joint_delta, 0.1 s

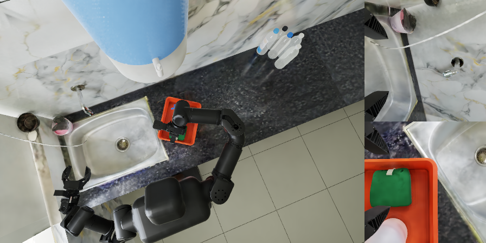R joints -109 -44 101 -109 -141 80 -38, 348 -138 94, 1 8 -100, 84 -55 -3, 94. L joints 18 19 59 -139 23 52 -61, 365 435 169, 89 -38 -26, -39 -92 0, 94. Camera 209 -124 1290, 16 -7 -99, -36 -93 1

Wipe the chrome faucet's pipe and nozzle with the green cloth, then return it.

R506510496512512507507460
